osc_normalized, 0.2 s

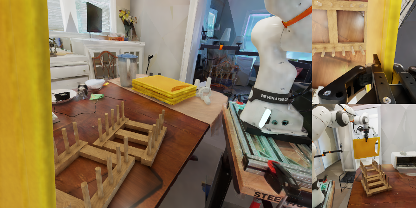R 548 576 422, 1 20 -98, -1 98 20, 13. Camera 258 657 420, 25 -88 -41, -95 -30 7

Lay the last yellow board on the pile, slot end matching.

[0.002, -0.001, -0.007, 0.000, 0.000, 0.000, 0.99]
